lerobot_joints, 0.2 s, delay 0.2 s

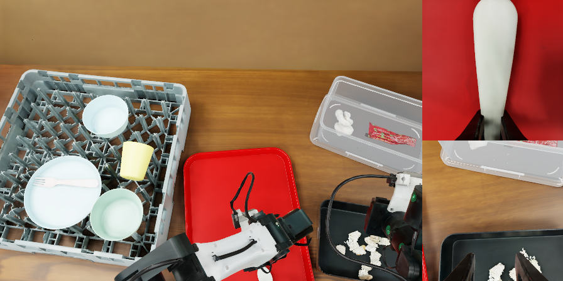R joints -12 54 43 -38 1 -1, 268 -305 190, 63 -13 -76, -20 -98 0, 32. L joints -57 117 72 -46 0 -78, 183 -56 18, 0 -1 -100, 35 -94 1, 14. Camera 65 38 891, 45 3 -89, 2 -100 -2
{"right_j1.pos": -11.7, "right_j2.pos": 53.7, "right_j3.pos": 42.7, "right_j4.pos": -38.1, "right_j5.pos": 1.0, "right_j6.pos": -0.8, "right_grip.pos": 33, "left_j1.pos": -57.3, "left_j2.pos": 116.6, "left_j3.pos": 72.4, "left_j4.pos": -46.0, "left_j5.pos": -0.5, "left_j6.pos": -77.9, "left_grip.pos": 14}

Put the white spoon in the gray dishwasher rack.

{"right_j1.pos": -11.7, "right_j2.pos": 53.7, "right_j3.pos": 42.7, "right_j4.pos": -38.1, "right_j5.pos": 1.0, "right_j6.pos": -0.8, "right_grip.pos": 34, "left_j1.pos": -57.6, "left_j2.pos": 111.6, "left_j3.pos": 77.8, "left_j4.pos": -56.9, "left_j5.pos": -0.4, "left_j6.pos": -78.4, "left_grip.pos": 0}
